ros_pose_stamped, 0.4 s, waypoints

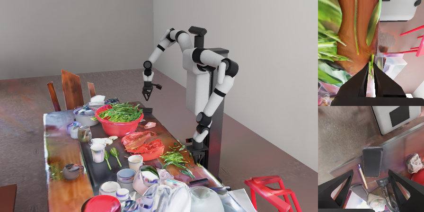R 199 -414 119, 0 -1 -100, 42 91 -1, 89. L 180 421 12, -1 0 -100, -100 0 1, 12. Camera 845 1713 860, -31 -89 -34, -94 33 0
right_pose: {position: {x: 0.1986, y: -0.4140, z: 0.1190}, orientation: {x: 0.217, y: 0.976, z: -0.003, w: 0.002}}
right_gripper: {position: 0.0886}
left_pose: {position: {x: 0.1797, y: 0.4207, z: 0.0120}, orientation: {x: 0.707, y: -0.707, z: -0.004, w: 0.004}}
left_gripper: {position: 0.0124}

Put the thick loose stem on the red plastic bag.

right_gripper: {position: 0.0896}
left_pose: {position: {x: 0.1806, y: 0.4234, z: 0.0696}, orientation: {x: 0.707, y: -0.707, z: -0.004, w: 0.003}}
left_gripper: {position: 0.0000}
